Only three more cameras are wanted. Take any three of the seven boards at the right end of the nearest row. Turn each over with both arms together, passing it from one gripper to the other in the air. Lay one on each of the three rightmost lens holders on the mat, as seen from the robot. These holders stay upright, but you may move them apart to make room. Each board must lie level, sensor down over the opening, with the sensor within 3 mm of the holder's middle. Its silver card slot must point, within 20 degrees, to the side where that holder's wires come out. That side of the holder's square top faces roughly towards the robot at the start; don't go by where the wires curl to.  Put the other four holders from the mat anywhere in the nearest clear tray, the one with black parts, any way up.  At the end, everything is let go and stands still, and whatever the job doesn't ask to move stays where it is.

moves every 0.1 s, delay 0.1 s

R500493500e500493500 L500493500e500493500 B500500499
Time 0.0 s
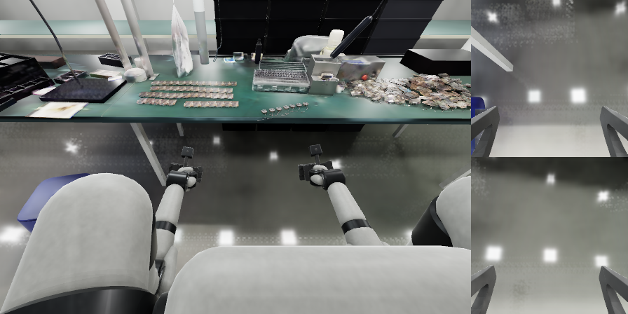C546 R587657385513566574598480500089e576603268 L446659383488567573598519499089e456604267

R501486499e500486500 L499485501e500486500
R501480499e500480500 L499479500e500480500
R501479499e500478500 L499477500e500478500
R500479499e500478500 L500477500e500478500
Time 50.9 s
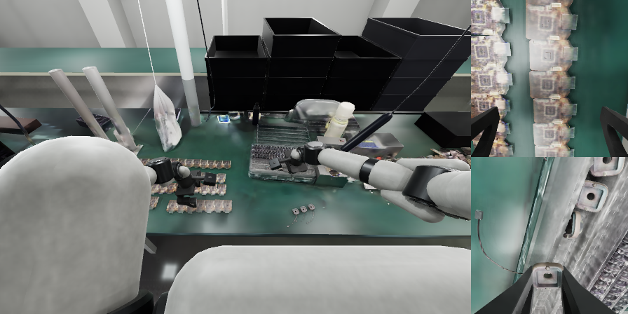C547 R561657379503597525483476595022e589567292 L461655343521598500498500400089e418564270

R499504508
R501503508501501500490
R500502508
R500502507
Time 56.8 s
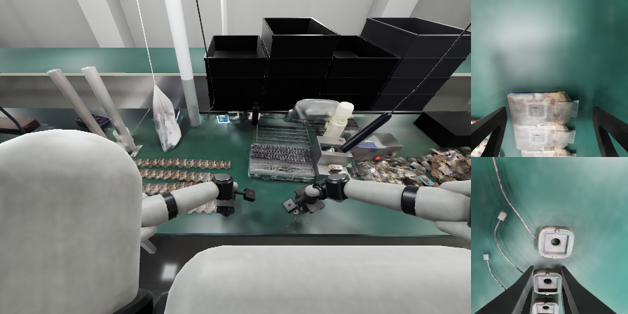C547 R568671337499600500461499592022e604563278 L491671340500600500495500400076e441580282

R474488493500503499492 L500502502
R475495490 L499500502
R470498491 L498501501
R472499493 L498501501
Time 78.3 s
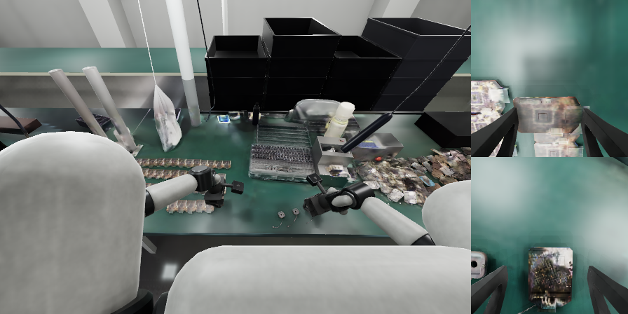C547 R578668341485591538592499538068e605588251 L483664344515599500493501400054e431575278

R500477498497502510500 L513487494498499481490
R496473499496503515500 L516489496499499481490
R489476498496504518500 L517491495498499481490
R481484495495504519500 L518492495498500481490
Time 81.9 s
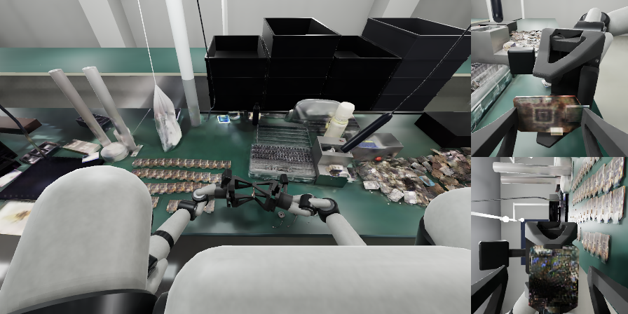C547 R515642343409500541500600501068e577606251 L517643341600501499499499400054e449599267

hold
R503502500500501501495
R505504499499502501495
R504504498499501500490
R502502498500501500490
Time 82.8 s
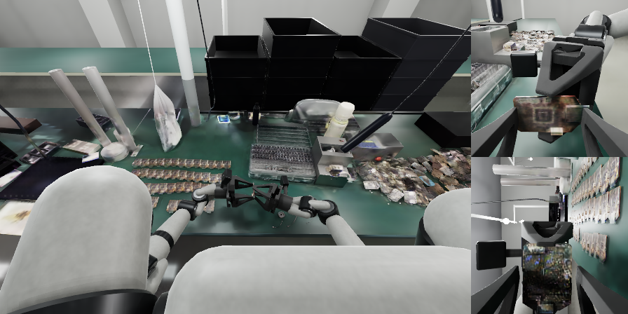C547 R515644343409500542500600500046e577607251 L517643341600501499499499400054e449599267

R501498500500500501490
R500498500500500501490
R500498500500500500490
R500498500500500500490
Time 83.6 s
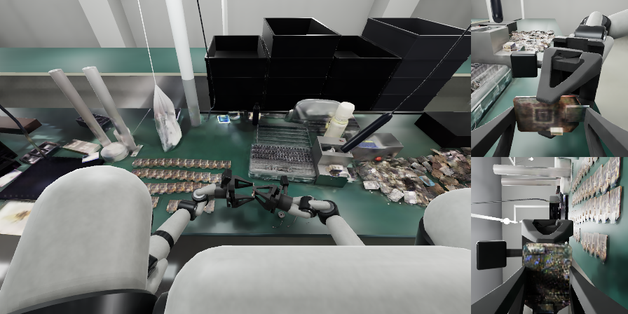C547 R515643343409499542499600500035e577607251 L517643341600500499499499400067e449599267

hold
hold
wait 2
R514500498500499497490 L486500500500500503500
R527501497501499494490 L472501500500500505500
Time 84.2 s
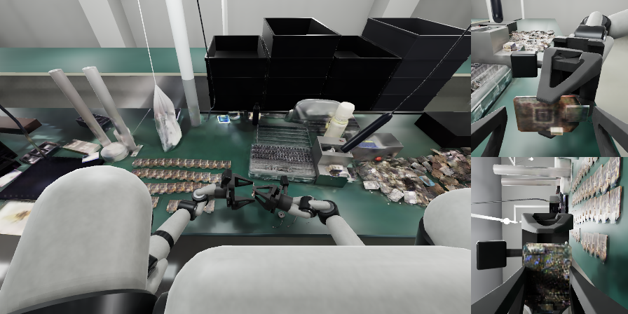C547 R516644343409500542500600500035e578606250 L517643341600501499499499400075e448599267

R531504493502498487490 L466506500500500512500
R523505489503496483490 L470509499500501518500
R515508485503495481490 L478508501501501521500
R514511486503496479490 L482510498501502521500
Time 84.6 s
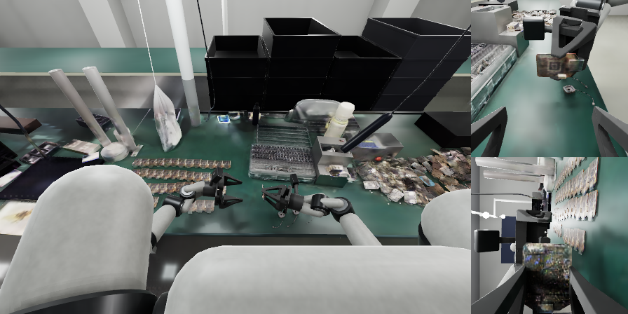C547 R525645341409514539517598504035e584604248 L505645343599517501500500400075e440595265

R513510487503496479490 L483511497500501521500
R513509488503496480490 L481511498500501521500
R515509488503496480490 L480510499500501521500
R514509487503496479490 L480511499501501521500
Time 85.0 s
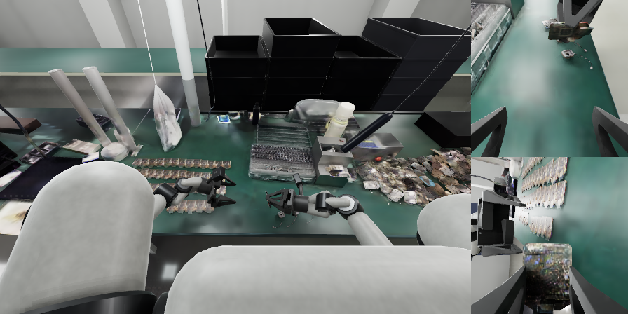C547 R530648336414537536543590511035e588603243 L499649342590543499499501400075e431588265

R514509486503496479490 L481510498501501521500
R514509486502496480490 L481510498501501521500
R514509486502496480490 L481509499501501521500
R513508487503496479490 L480509500501500521500
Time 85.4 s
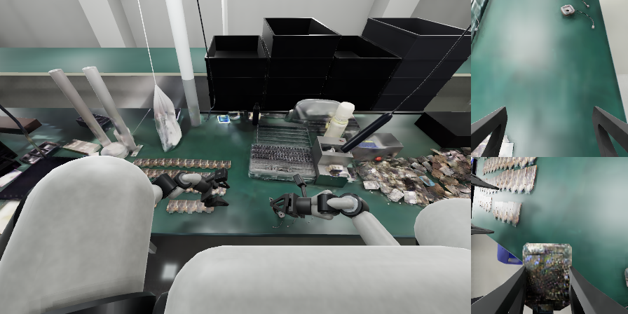C547 R535652332426558534566573517035e591601240 L492653342574567499497501400075e425581266

R513508487503496479490 L481508500501500520500
R512509486502495480490 L480508500501501520500
R512508485502495481490 L480508501501501521500
R513507487503496480490 L481507501502501521500
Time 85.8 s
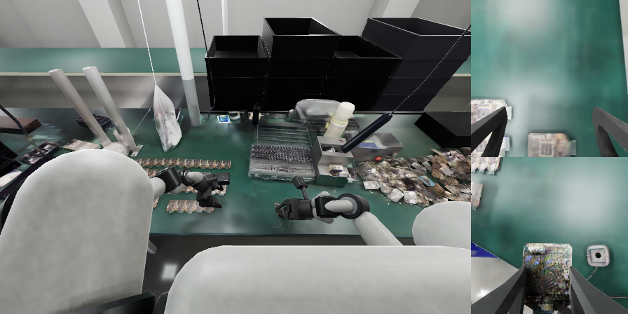C547 R541655328444576534583551524035e593600238 L484657342553585498497500400075e423576268

R512508486503496480490e496501491 L482506500502501520500
R511508486503495480490e492503490 L482506500501501520500
R511508487503496480490 L482507500500501520500
R509506489503496482490 L485506501501501519500
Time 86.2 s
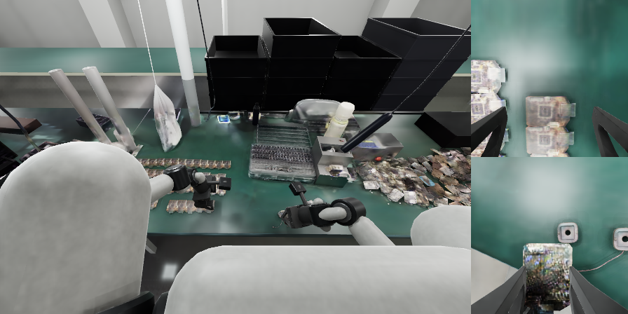C547 R546658323466587535592524531035e593600235 L476661341526597499496500400075e424573271

R507503493501498489490 L492503501501501511500
R505505499500499493490e488506496 L495506500500501507500
R502507503501499494490e484509497 L494510499500500507500
R497507502501499496490 L496511498499500507500
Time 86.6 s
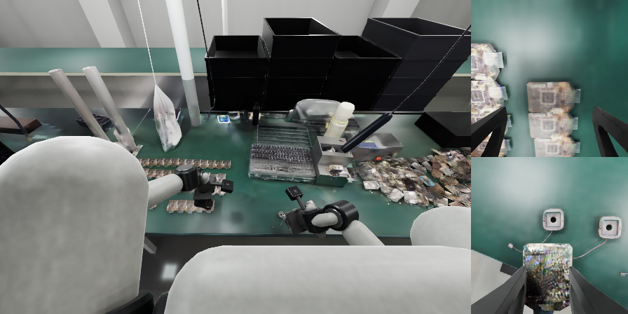C547 R549661321480591537594507534035e591601234 L473663342512599501495501400075e426572274

R496507500500499497490 L498509498499501505500
R501507502500499496490 L496507500500500505500
R502504506501500496490e488505500 L496507499500500506500
R502503507502500496490e485507498 L497507498500501506500
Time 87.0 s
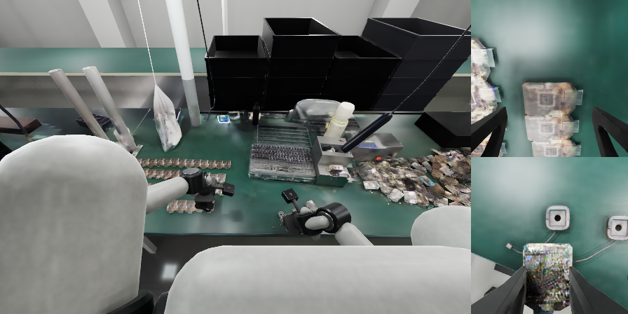C547 R548664321483592536593503536035e588602234 L472666342505600500495501400075e428574276

R498504502500500498490 L498506499500501504500
R498504498 L497503500
R499502498 L497501499
L498500499
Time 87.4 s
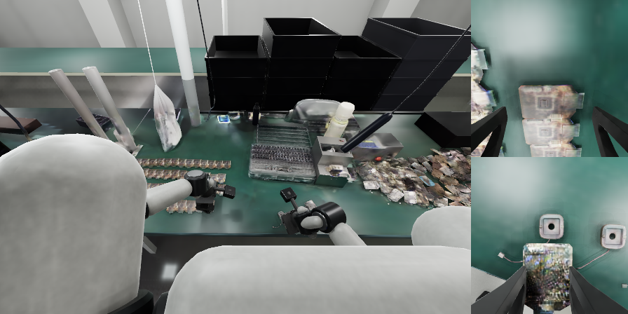C547 R548665323486592537594500535035e585604234 L472668342501600500494501400075e430575276

L498500499
L498500499
L498500499
hold
hold
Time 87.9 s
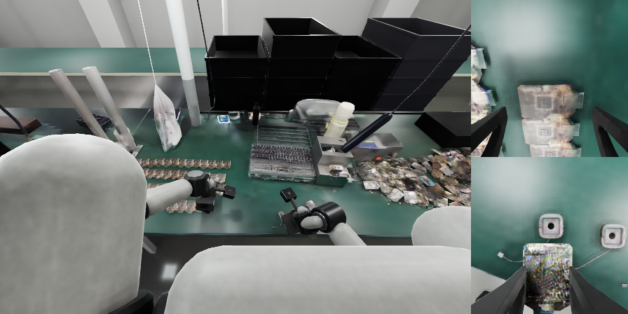C547 R549665323486592537594500535035e585604234 L472668342501600501494501400075e430575276

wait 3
R498502506 L500502500
R497504511 L500504500
R497503515 L501504500500499500500
R497500515502499500490 L501503500
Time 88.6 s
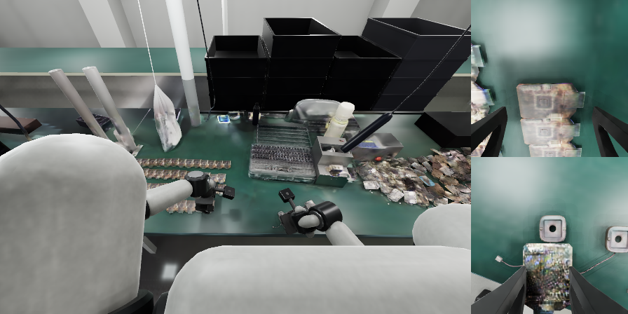C547 R548668324487593535594500535035e584605236 L471669342500600500495500400075e430575277

R497500512e491503503 L502504500
R497499511e489504501 L500504500
R496500509 L501503500
R497503505 L501503500
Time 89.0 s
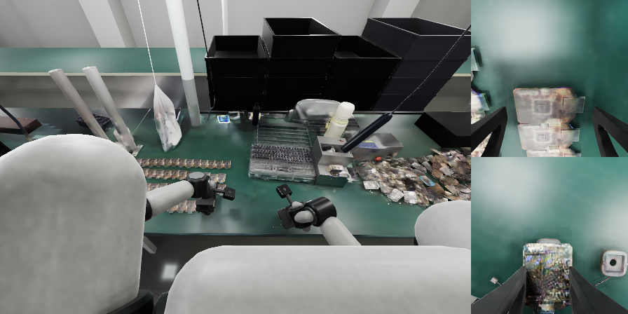C547 R547668329487592537593499537035e581606239 L471671341499600499495499400075e431576277

R500501507 L501503500
R498497507 L501502500
R499497505
R499498503
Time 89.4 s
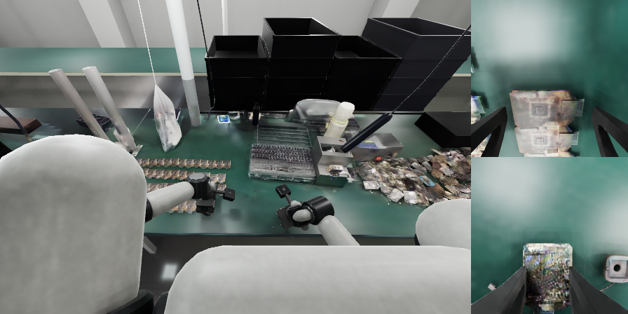C547 R547670329487592536593499536035e580606240 L471672341499600499495499400075e431577277

R499498502
R499497502
R499497502
R499497502
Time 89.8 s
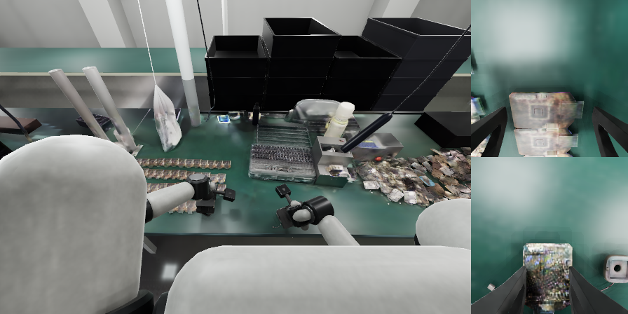C547 R547670330487592536593499536035e580606240 L472672341499600500495500400075e431577277

R500497502
R500498502
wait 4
R500501502500500500508 L500500501500499500500
R499502505 L500501501
R498503506 L500501501
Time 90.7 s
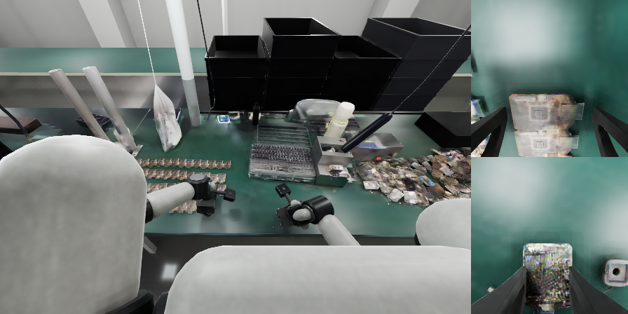C547 R547670331487592537593499536035e580606241 L472673341500600500495500400075e431577277

R497502506 L499501502
R498501503
hold
hold
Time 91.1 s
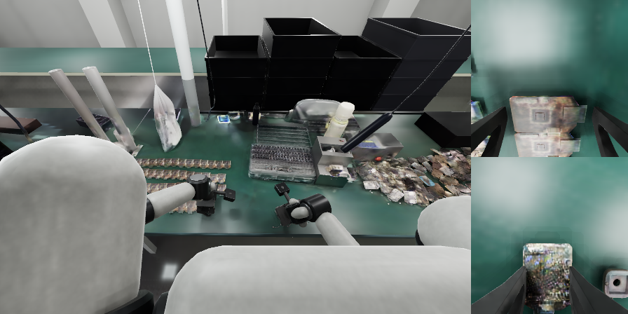C547 R546671332486592537593499536035e579606243 L472673341500600500496500400075e432578277

hold
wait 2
R500499500500500500535 L500499500500499500492
R500499500500500500535 L500499500500499500492
R500499500500500500523 L500499500500500500485
